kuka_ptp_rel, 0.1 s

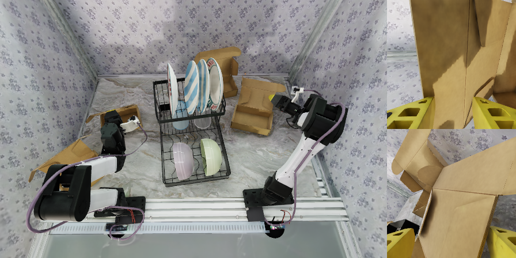R joints -35 121 57 41 -71 24, 448 -417 99, 78 61 -14, 34 -60 -72, 61. L joints -7 74 14 51 -20 86, 355 327 159, 96 25 -15, -14 -4 -99, 29. Camera -141 9 852, 50 -3 -86, -6 -100 -1

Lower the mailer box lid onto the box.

R: PTP_REL {A1 -0.22, A2 -0.35, A3 -0.75, A4 1.18, A5 -0.33, A6 -1.14}
R: GRIP(59.9)
L: PTP_REL {A1 -0.24, A2 -1.64, A3 0.39, A4 -2.61, A5 -0.19, A6 0.09}
L: GRIP(29.8)
